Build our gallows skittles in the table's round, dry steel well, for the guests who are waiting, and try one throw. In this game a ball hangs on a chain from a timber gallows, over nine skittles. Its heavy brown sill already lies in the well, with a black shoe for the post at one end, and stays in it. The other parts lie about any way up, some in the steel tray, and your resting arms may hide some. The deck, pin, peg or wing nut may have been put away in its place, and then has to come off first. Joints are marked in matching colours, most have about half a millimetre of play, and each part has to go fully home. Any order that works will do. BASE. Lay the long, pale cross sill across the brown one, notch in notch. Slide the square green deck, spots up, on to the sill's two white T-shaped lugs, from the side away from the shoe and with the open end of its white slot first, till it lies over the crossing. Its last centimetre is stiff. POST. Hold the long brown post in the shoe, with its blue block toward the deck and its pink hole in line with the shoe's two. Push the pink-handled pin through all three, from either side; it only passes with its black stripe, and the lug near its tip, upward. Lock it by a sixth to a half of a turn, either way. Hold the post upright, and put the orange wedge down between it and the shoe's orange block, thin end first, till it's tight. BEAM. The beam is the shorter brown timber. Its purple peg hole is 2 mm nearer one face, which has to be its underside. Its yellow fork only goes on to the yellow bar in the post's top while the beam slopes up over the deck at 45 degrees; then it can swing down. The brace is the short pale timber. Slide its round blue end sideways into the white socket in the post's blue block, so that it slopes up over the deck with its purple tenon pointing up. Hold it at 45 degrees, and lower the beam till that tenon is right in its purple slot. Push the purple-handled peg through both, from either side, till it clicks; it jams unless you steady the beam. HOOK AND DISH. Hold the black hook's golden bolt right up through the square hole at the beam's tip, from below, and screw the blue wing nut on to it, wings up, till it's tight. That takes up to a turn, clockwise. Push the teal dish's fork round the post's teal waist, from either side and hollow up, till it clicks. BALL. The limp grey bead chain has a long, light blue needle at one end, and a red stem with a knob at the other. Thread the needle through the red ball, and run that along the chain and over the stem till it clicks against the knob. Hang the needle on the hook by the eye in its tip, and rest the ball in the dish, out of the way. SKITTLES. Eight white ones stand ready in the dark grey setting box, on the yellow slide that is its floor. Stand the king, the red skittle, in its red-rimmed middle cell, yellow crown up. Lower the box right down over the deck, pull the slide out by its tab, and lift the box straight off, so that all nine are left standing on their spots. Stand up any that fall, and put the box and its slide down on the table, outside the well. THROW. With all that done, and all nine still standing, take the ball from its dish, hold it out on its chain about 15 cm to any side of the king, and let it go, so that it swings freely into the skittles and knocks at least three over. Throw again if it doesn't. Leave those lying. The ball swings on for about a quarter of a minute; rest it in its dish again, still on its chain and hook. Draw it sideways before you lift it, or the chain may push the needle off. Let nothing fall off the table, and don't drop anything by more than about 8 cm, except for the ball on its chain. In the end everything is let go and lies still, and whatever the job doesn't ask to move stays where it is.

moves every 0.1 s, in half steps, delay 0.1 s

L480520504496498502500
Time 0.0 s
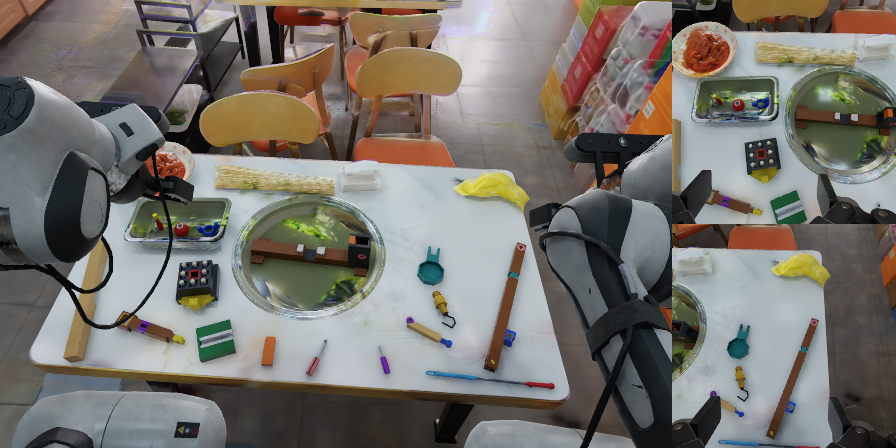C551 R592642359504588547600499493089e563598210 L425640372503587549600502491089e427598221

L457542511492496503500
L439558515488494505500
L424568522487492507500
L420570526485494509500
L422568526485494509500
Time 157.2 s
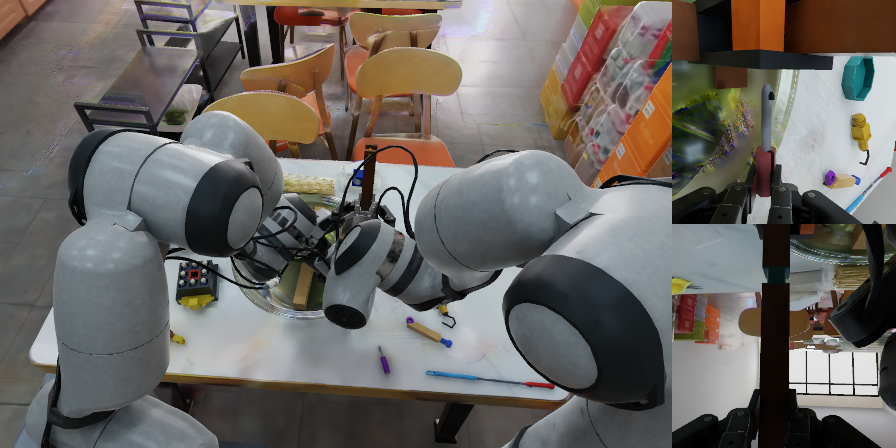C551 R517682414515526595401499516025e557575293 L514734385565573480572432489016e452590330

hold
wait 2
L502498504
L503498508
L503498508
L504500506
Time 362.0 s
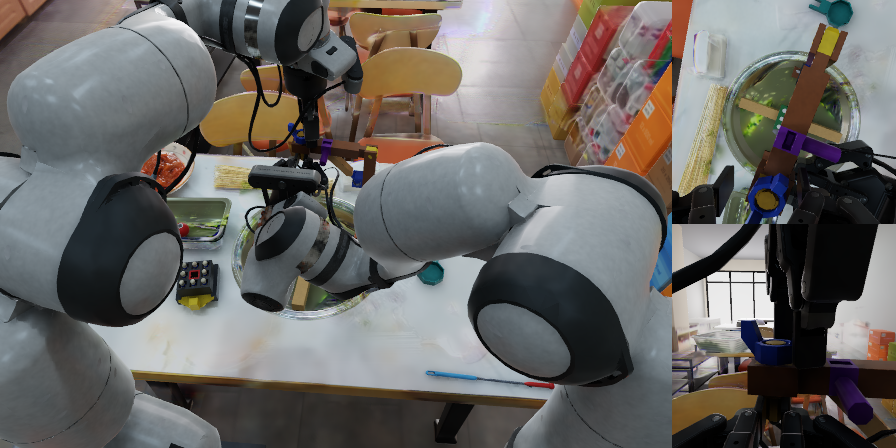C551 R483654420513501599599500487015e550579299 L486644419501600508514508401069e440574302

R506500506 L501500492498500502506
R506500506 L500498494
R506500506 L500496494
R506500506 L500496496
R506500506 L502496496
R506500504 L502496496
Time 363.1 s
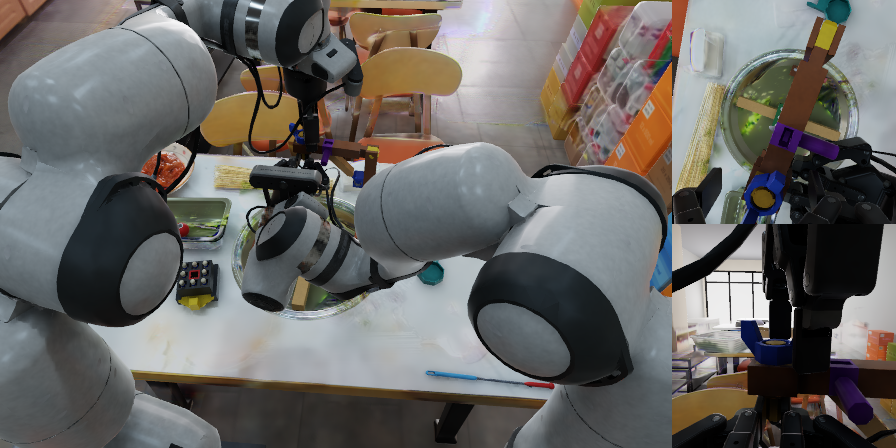C551 R484654421514501599599499486015e550579299 L486645418500600507513507401076e440574302

L500496500
hold
hold
hold
hold
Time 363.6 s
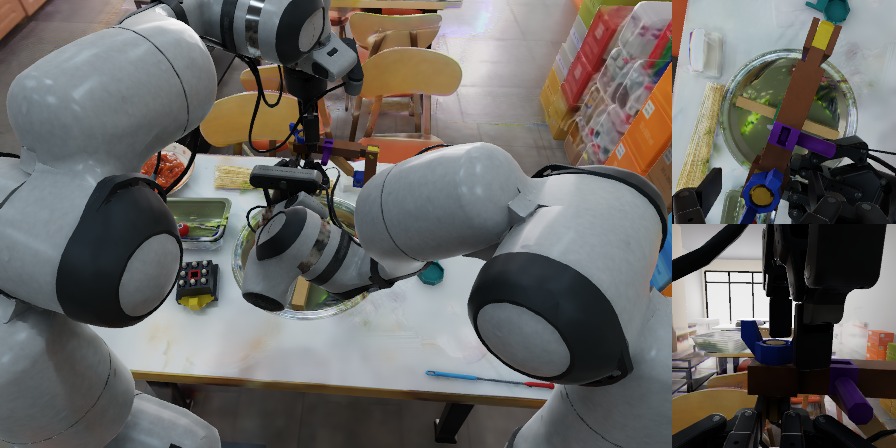C551 R484654421514501599599500486015e550579299 L486644418500600507513507401076e440574302

hold
L500500500500484498500
L498498500500470498500
L496498500498458496500
L496496500498452496500
L496496500500450496500
L498496500500450496500
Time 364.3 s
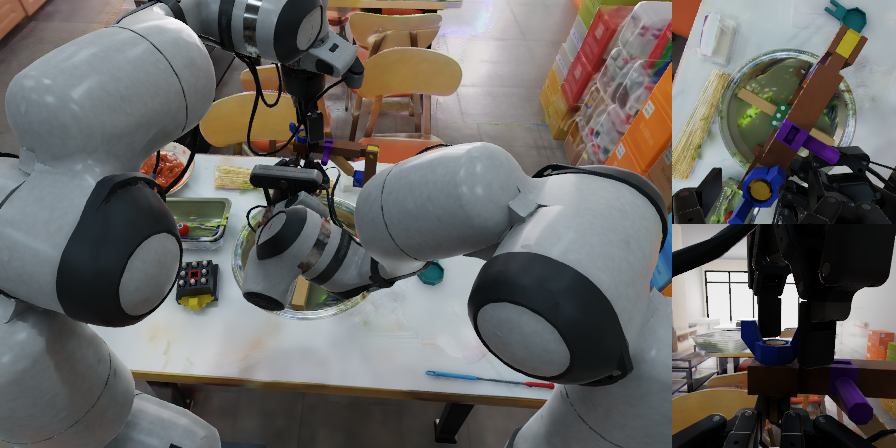C551 R484654421514501599599500486015e550579299 L485644418500600507539506408076e440574302

L498498500500450496500
L496496498500450496500
L494496498500450496500
L494496498500450496500
L494496498500450496500
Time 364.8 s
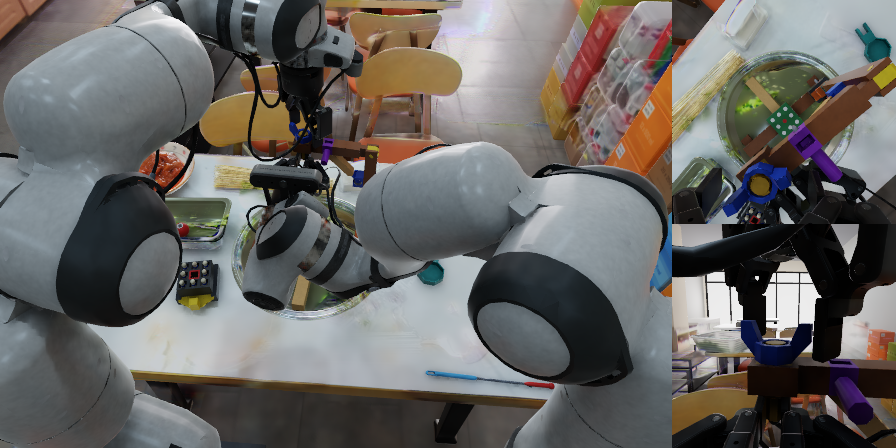C551 R483654421514501599599500486015e550579299 L484643418499600507564506423076e439574302

L494494498500450496500
L494494498500448496500
L494494498500448496500
L492496497500448496500
L492496497498450496500
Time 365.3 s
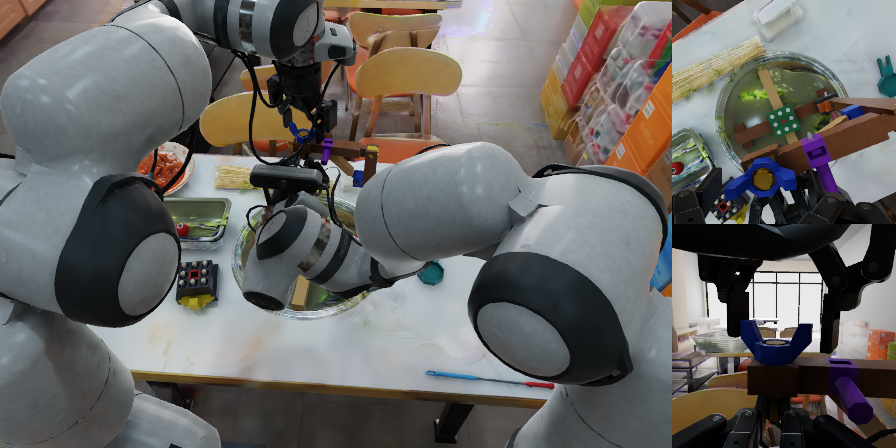C551 R483654421514501599599500486015e550579299 L483643418499600507585504448076e439574302

L494496498498464496460
L498496498500480498460
L500498498500490498460
L502500498500494498460
L500500500500496498460
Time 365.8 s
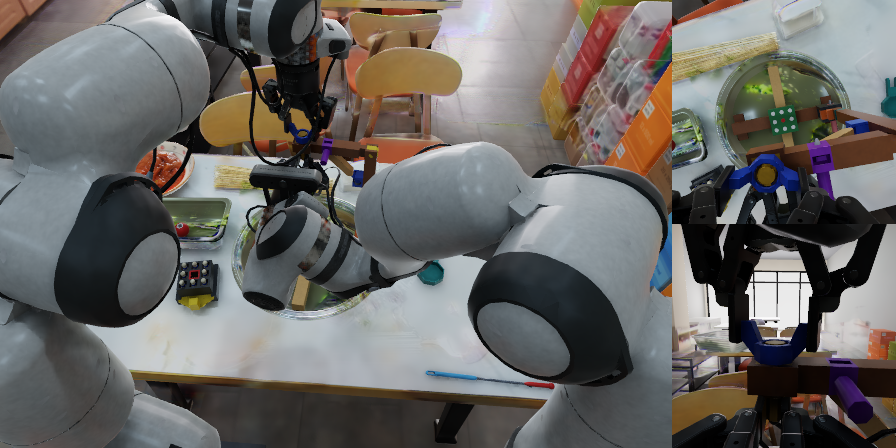C551 R483655421513501599599500487015e550579299 L482642418499600506592504460056e439574302

L500500500500496498460
L500500500500496498460
hold
hold
hold
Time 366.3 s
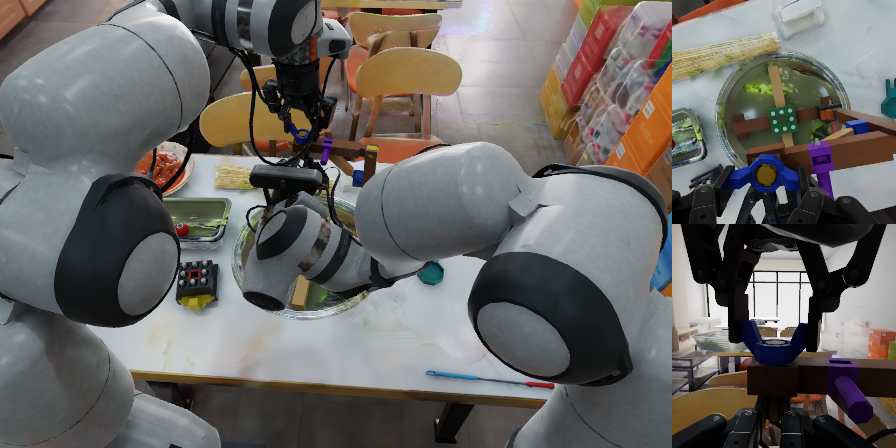C551 R483655421513501599599500487015e550579299 L482642418499600506592504461056e439574302

hold
hold
hold
hold
hold
L502500500500514500490
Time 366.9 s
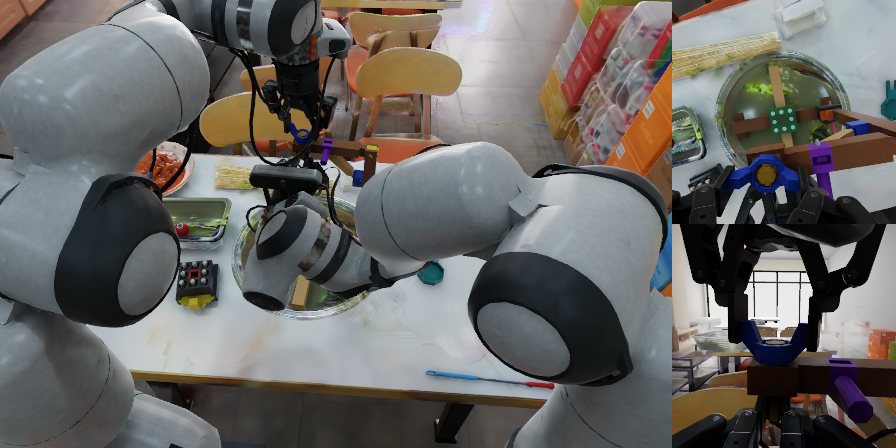C551 R483655421513501599599500487015e550579299 L482642418499600506592504462056e439574302

L502500500500528500490
L502500500500542502490
L500500500500500500490
L500500500500500500490
hold
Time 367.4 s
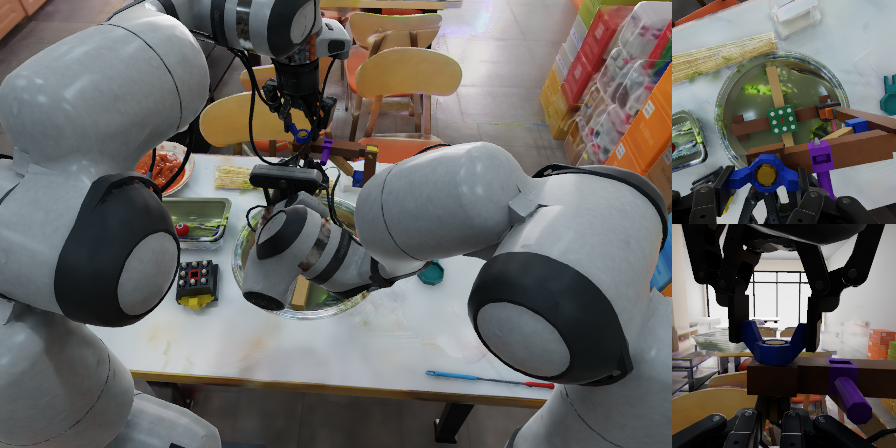C551 R483654421514501599599500486015e550579299 L482642418499600506591503459056e439574302

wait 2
L500500500500516502490
L500500500500528502490
L500500500500542504490
L500500500500500500490
L500500500500500500490
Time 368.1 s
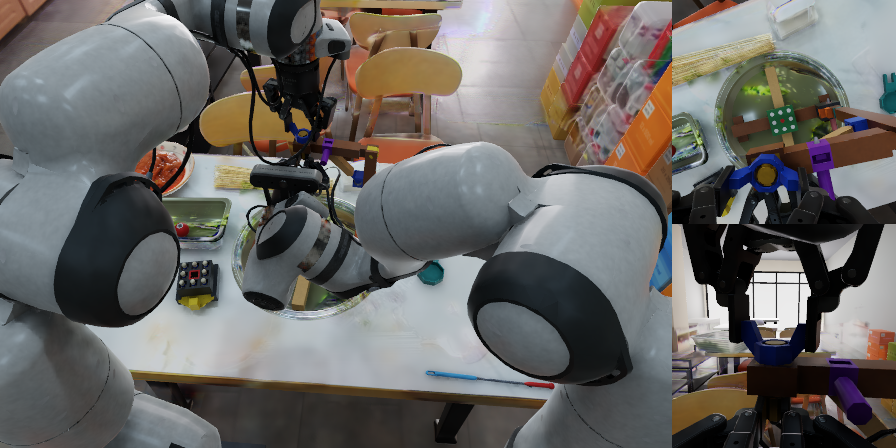C551 R484654421514501599599500486015e550579299 L482642418499600506590503456056e439574302

hold
hold
hold
R498500498500500500518 L500500500500502500518
R498500498500500500518 L500500500500502500518
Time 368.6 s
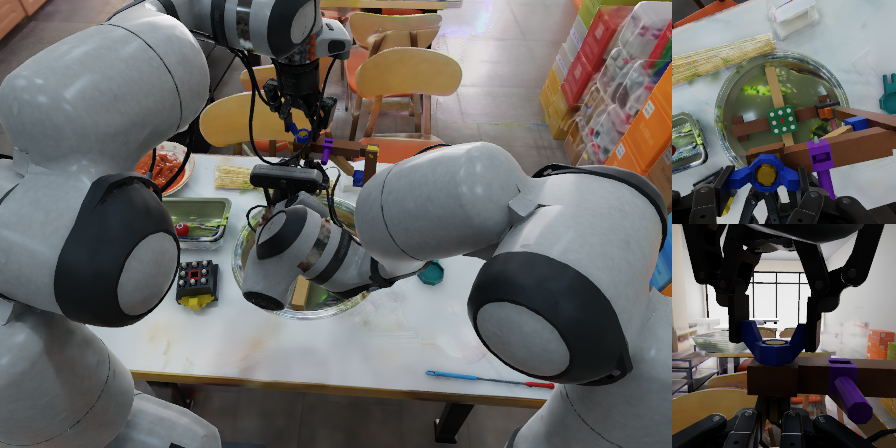C551 R484654421514501599599500486015e550579299 L482642418499600506590503456056e439574302

R498500498500500500518 L500500500500502500518
R496502498498500500509 L502500500500502500512
R494504498 L504500498
R494504498 L506502498
R494504498 L506502498
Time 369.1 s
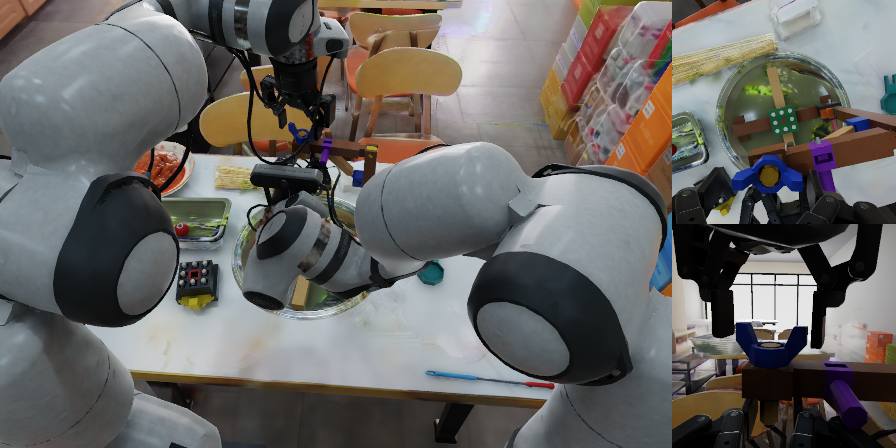C551 R484654421515500599599500485033e550579299 L482642418499600507590503457074e439574302

R494504498 L506502498
R496504498 L504502498
R496504498
hold
R497502484 L500486498
R495502467 L500468498
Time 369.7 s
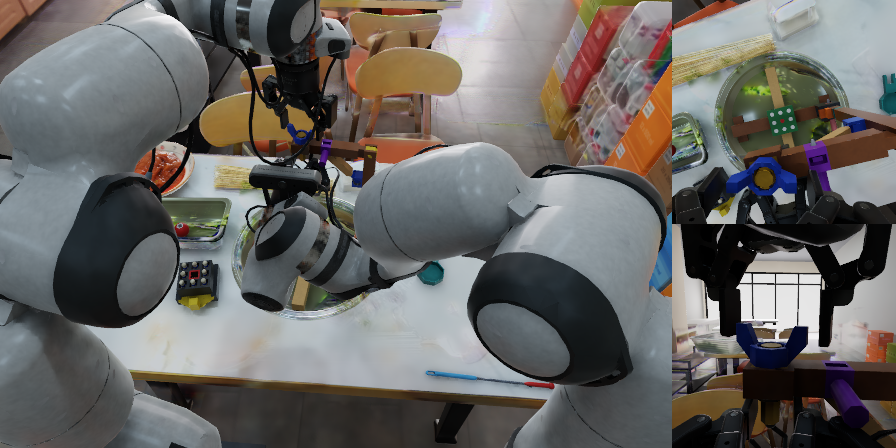C551 R483654420514501599599500486033e550579298 L482642418499600507590503456074e439574301

R494500453 L500452498
R496498444 L498440496
R505496438 L498436496
R505496434 L498436496
R535504441494500500500 L498454498
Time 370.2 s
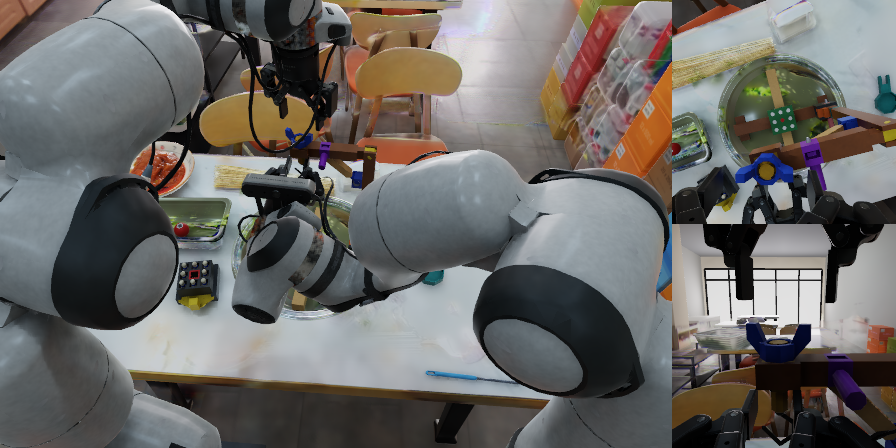C551 R480655413514503599599501486033e550577295 L482633417500600507590504456074e439574301

R568512449484502501500 L500472498
R596520457476504502500 L500488500
R585510471482502503500
R590514473482502503500
R592526473478502502500
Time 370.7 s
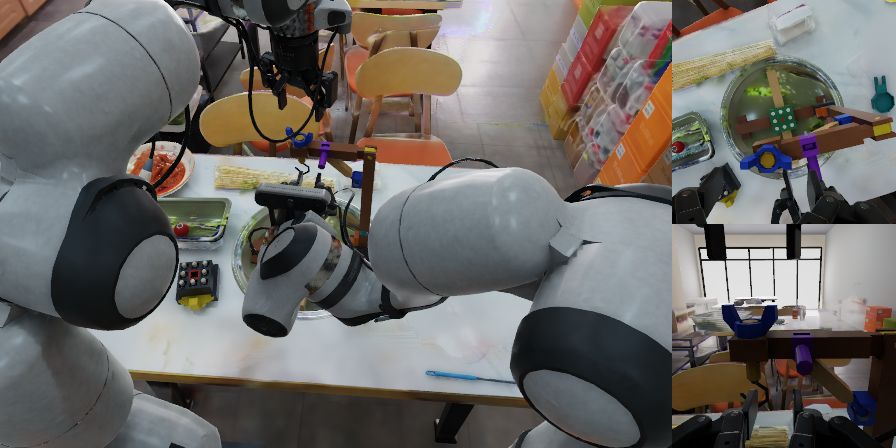C551 R489658406514514598599502485033e555574285 L482630417500600507590504456074e439574301

R601540470474504502500
R582528478480504500500 L500498504
R582530478480504500500 L502500506
R584536477478504502500 L502502506
R592548475474504502500 L502504506
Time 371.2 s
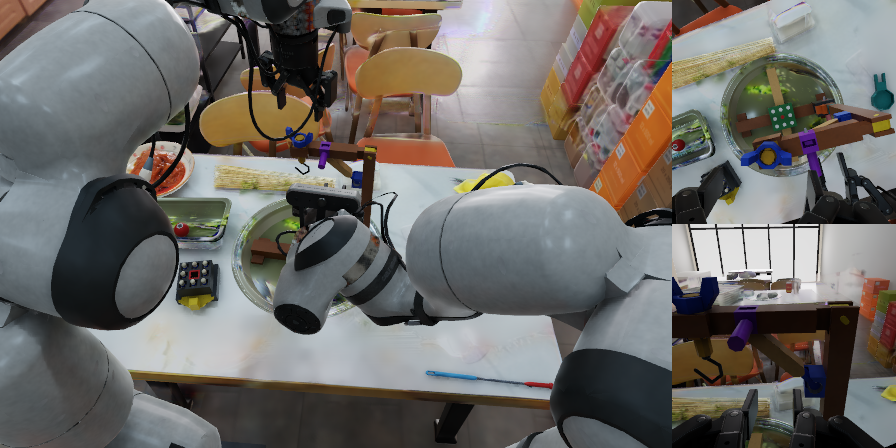C551 R501665402515529594599502484033e560572277 L482629416499600507590504456074e439574301

R578534480482504501500 L502504504
R580536480482504501540
R580542478480504502540
R588554477474504502540
R574540482480504500540
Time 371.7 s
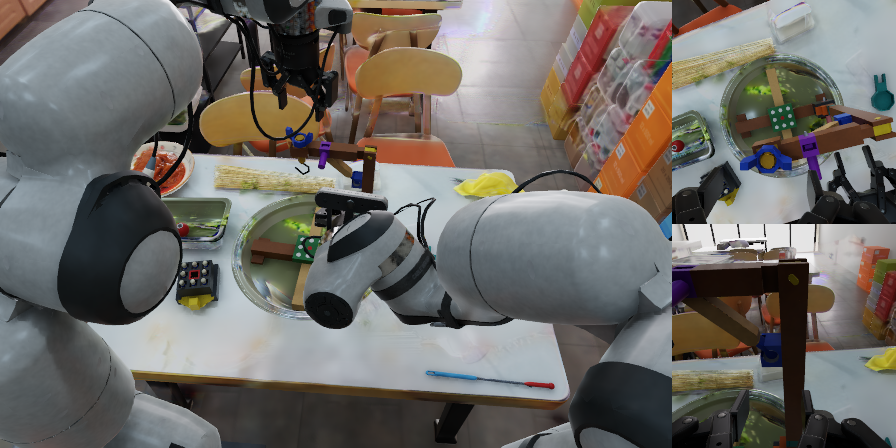C551 R513674399515543589598503482061e563571273 L483630417499600506590503456074e439574302

R575542484482504503528
R576546482480502502515
R586558479476502502500
R572542484482502501500
R573544486482502501500
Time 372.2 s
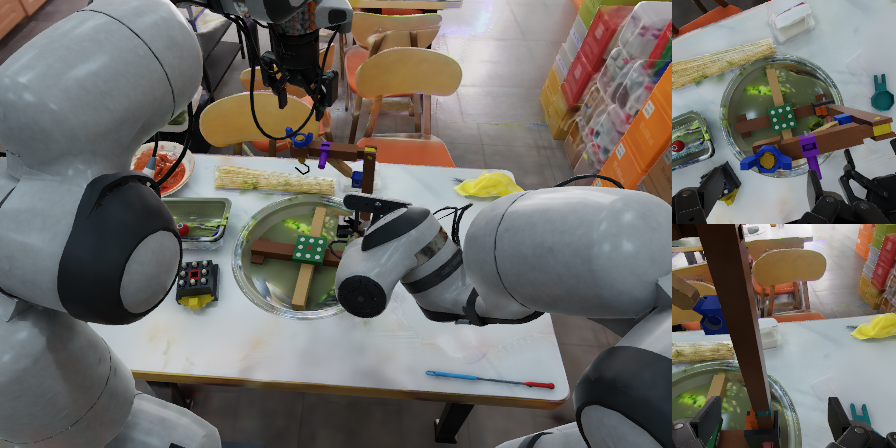C551 R525684397515556581598503479089e565571273 L483630417499600506590503456074e439574302

R571550486482500501500
R579562486478500502500
R567550489482500501500
R569558493480500500500
R567568495478500500500
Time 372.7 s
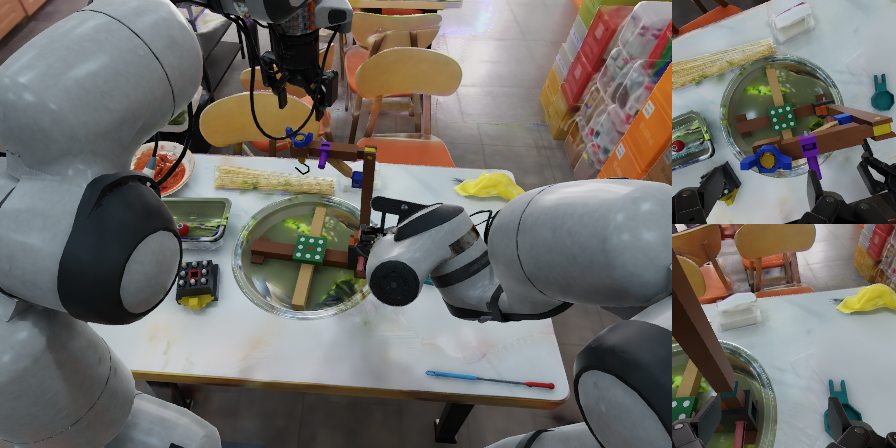C551 R535691395515566574597504477089e567571276 L483630417499600506590503456074e439574302

R575582496474500500500
R580594498470500502500
R582598500468498501500
R580596506468498501500
R575594514470498504500
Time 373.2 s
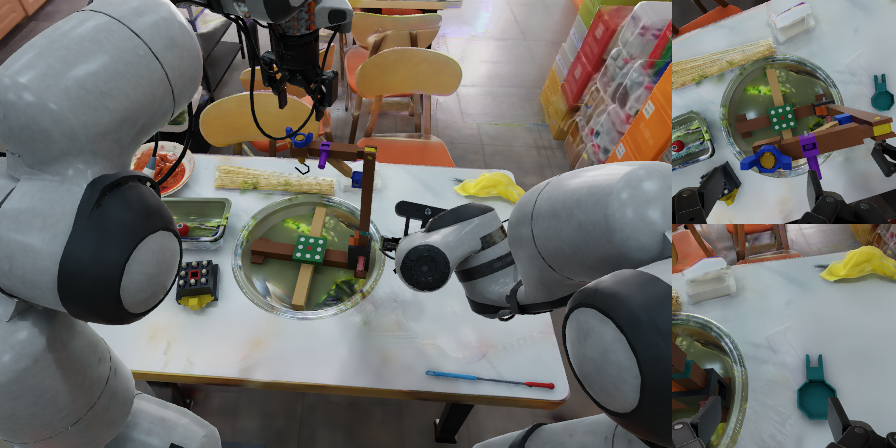C551 R547703393514577563597503475089e568572283 L483630417499600506590503456074e439574302

R567590517470500504500
R557584517472500504500
R547576516476500502500
R533558511482500503500
R523552510488500501500
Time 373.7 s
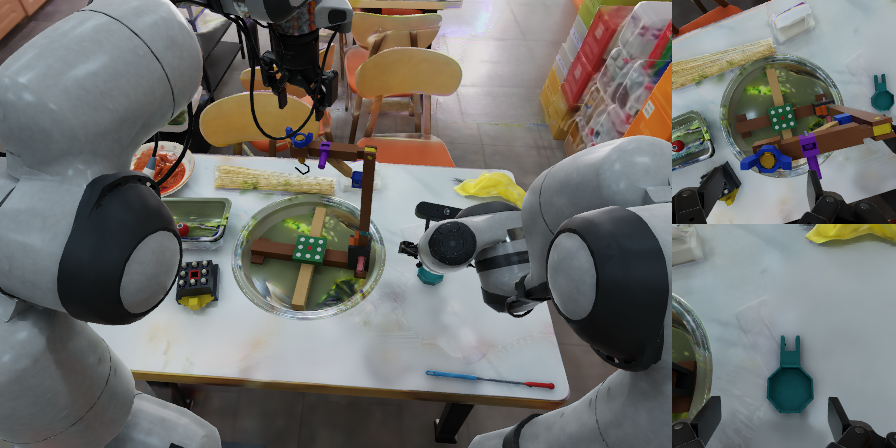C551 R556714395512585551597501475089e570574295 L483630417499600506590503456074e439574302

R517546509494500500500
R517544509
R517542509
R517542509
R517542509
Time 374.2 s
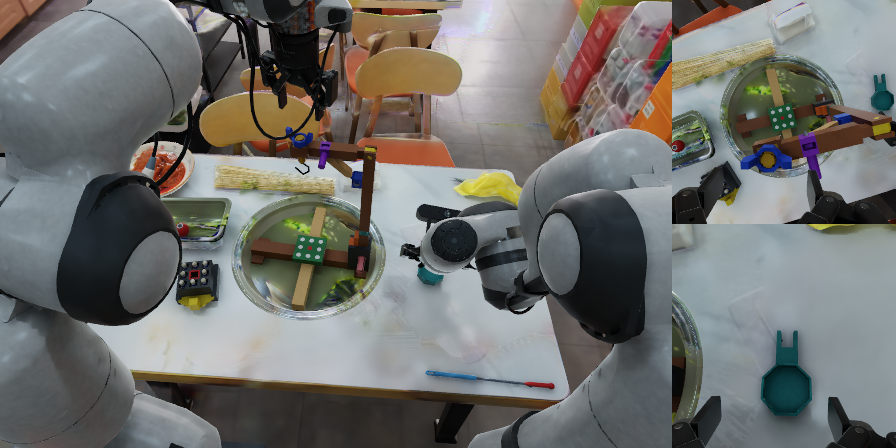C551 R557718396512586549597501475089e571576300 L483630417499600506590503456074e439574302

R517542509
R517540507
R517532507
R516526505
R514522505
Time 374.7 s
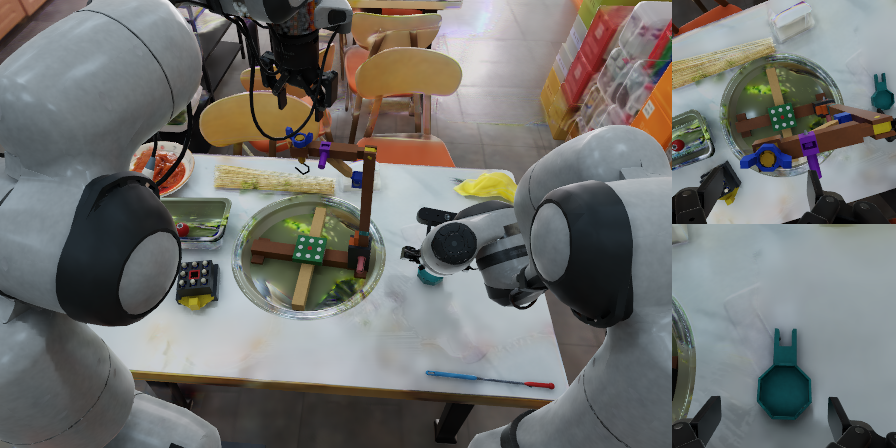C551 R557721396512586549597501475089e571578304 L482630417499600506590503456074e439574302

R514520503
R514520503
R512518503
R508514503
R502508502
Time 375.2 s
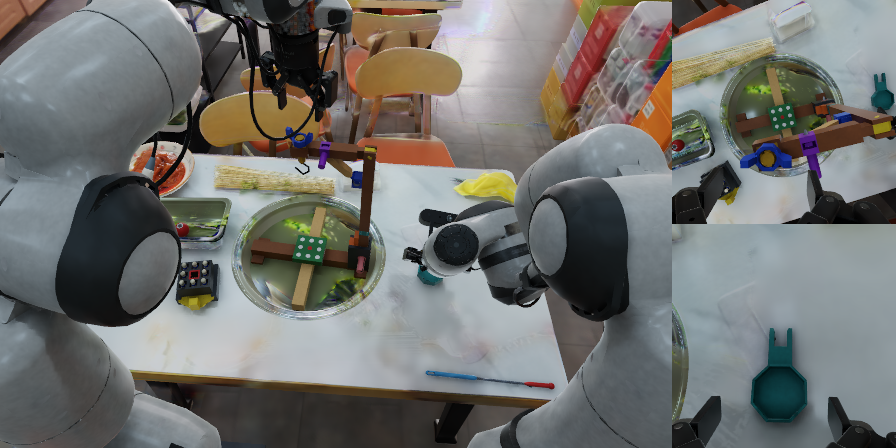C551 R559724397512587548597501475089e571579306 L482630417499600506590503456074e439574302

hold
hold
R500496500
R502496498
R502496498
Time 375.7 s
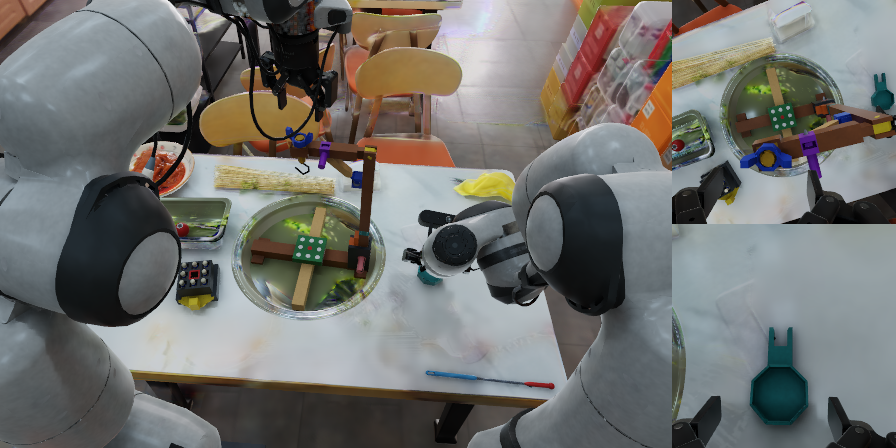C551 R559724397512587548597501475089e571579307 L482630417499600506590503456074e439574302

R502496498
R500496498
R500496498
R500496498
R500496498
R500496498
R500496498
R500496498
R500496498
R500496498
R500496498
R500496498
R500498496
R500500496
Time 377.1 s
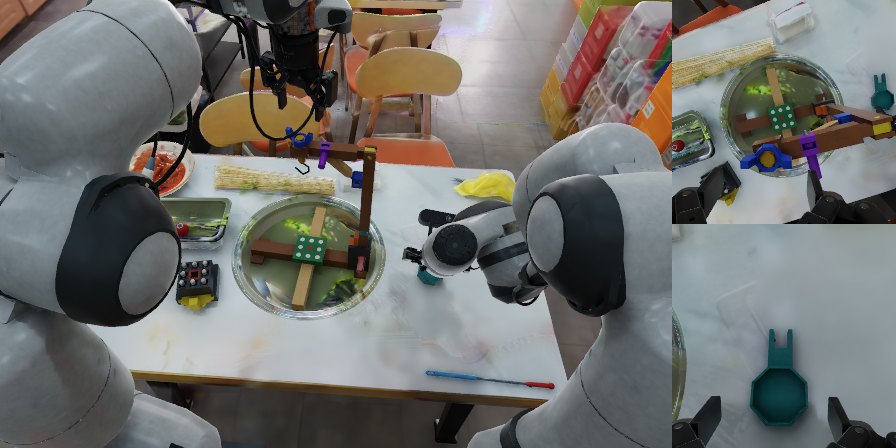C551 R559724397512586549597501475089e571579307 L482630417499600506590503456074e439574302

R500502494
R500502494
R500502496
hold
hold
hold
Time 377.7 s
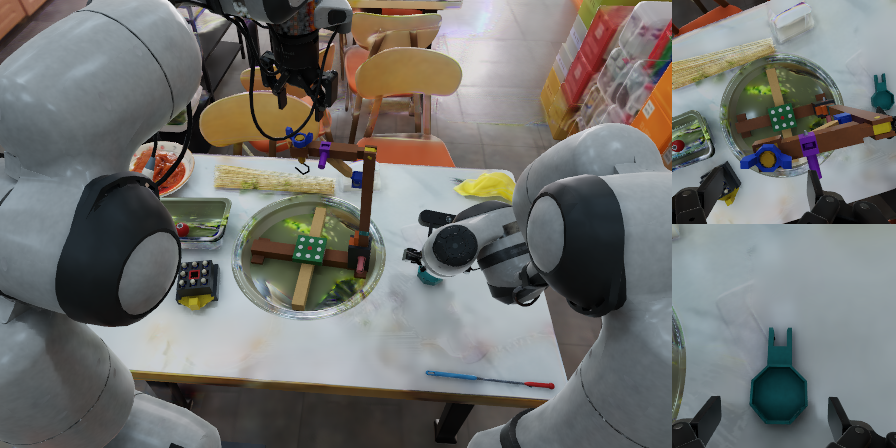C551 R559724397512587549597501475089e571579307 L482630417499600506590503456074e439574302

R504518502
R506538506
R504538506
R499550512
R499558518
R498560524496498504500
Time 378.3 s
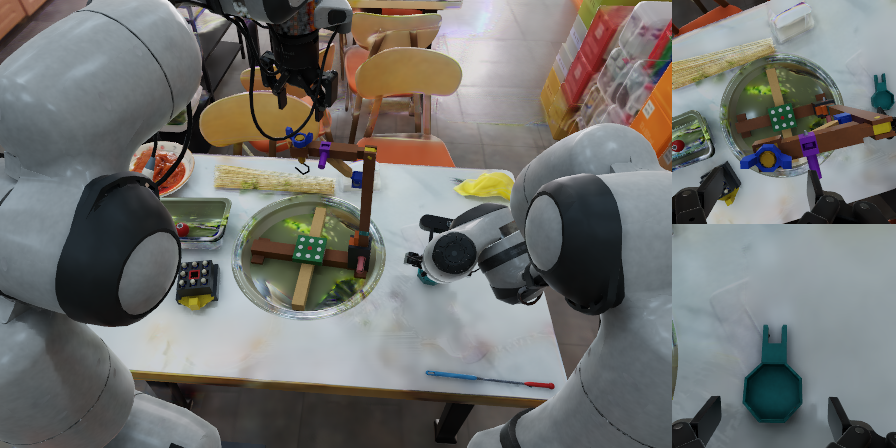C551 R560727396514586550597499474089e571580308 L482630417499600506590503456074e439574302

R498560528496498504500
R496552526496498504500
R494546526496498504500
R494544524
R494542524
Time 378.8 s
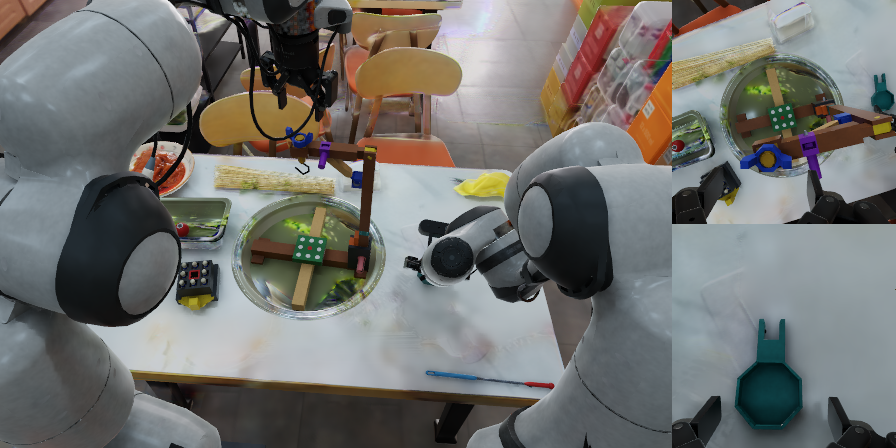C551 R561732397514586549597499474089e572583313 L482630417499600506590503456074e439574302

R494542522
R494544522
R494540520
R495534518
R495530518
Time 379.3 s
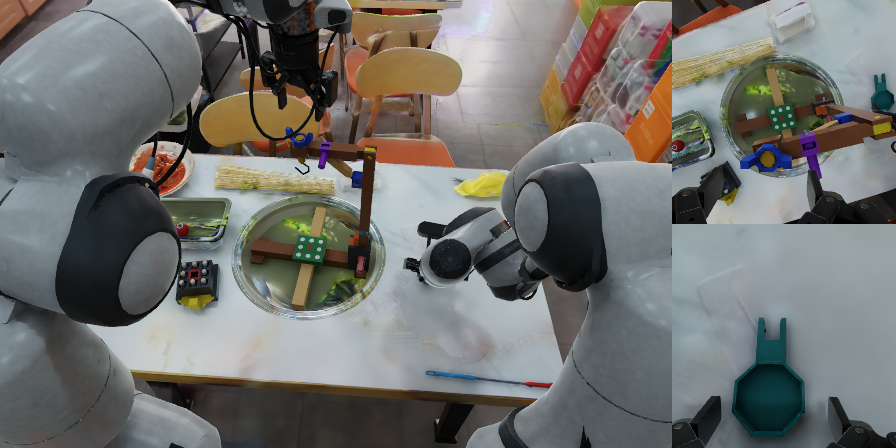C551 R561735398514586549597499475089e572584316 L482630417499600506590503456074e439574302

R495526516
R495524516
R495524516
R495524512
R495522508
